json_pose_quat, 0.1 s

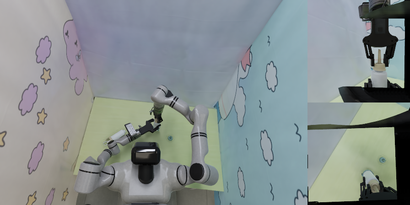R 370 -66 215, 0 0 -100, -88 -48 0, 29. L 371 -66 152, 50 -87 -1, -87 -50 -1, 42. Camera -95 -13 1316, 47 -2 -88, -1 -100 2
{"right": {"position": [0.370, -0.066, 0.215], "rotation": [0.000, -0.860, 0.510, 0.001], "gripper": 0.029}, "left": {"position": [0.371, -0.066, 0.152], "rotation": [0.351, 0.613, -0.357, 0.611], "gripper": 0.042}}

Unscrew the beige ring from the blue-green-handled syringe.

{"right": {"position": [0.370, -0.066, 0.216], "rotation": [0.000, -0.867, 0.498, 0.001], "gripper": 0.000}, "left": {"position": [0.371, -0.066, 0.154], "rotation": [0.352, 0.612, -0.356, 0.613], "gripper": 0.000}}
